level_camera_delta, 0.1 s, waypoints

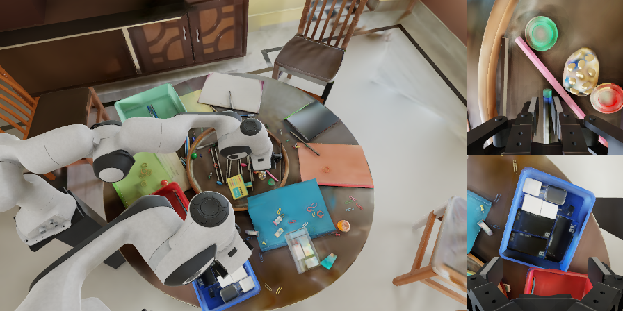R -42 805 180, 0 100 0, -73 0 -69, 85. L 151 1076 599, 29 95 9, -96 29 1, 15. Camera 1122, 0 86 51, 100 0 0

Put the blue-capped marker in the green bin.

L499500500499501500499
